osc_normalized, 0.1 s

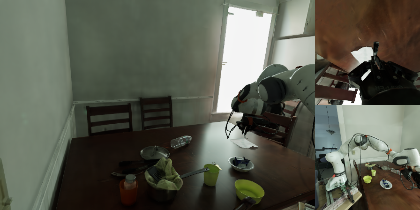R 411 -709 129, 14 -30 -95, 89 45 -1, 12. Camera 195 587 575, 59 -77 -23, -79 -62 4

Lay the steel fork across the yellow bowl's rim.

[-0.018, 0.163, 0.000, 0.000, -0.004, -0.105, 1.00]
